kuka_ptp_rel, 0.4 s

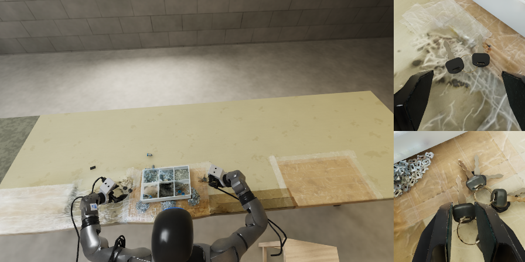R joints -58 -61 27 6 34 44 60, 338 -136 41, 28 63 -72, 90 -44 -3, 20. L joints -47 81 -27 36 -43 17 -65, 335 298 30, 55 -53 -64, -69 -73 0, 66. Camera -114 -61 963, 65 -2 -76, -7 -100 -3

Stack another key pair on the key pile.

R: PTP_REL {A1 -0.25, A2 0.18, A3 0.22, A4 0.34, A5 -0.08, A6 -0.10, A7 0.00}
R: GRIP(0.0)
L: GRIP(66.7)
